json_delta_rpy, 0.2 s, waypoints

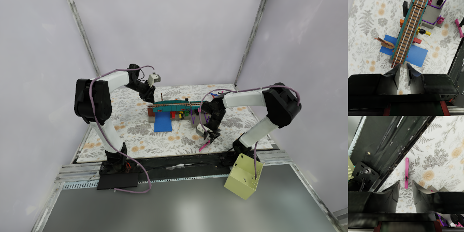R 106 -160 49, -34 36 -87, 75 66 -1, 35. L 336 140 175, 28 -68 -67, -93 -36 -3, 22. Camera -381 67 707, 73 -6 -69, -8 -100 0

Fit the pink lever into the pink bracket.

{"right": {"position": {"x": -1.7, "y": 7.3, "z": -11.1}, "rotation": {"roll": 0.4, "pitch": -0.1, "yaw": -0.3}, "grip": 0.41}, "left": {"rotation": {"roll": 0.0, "pitch": -0.1, "yaw": -0.1}, "grip": 0.26}}
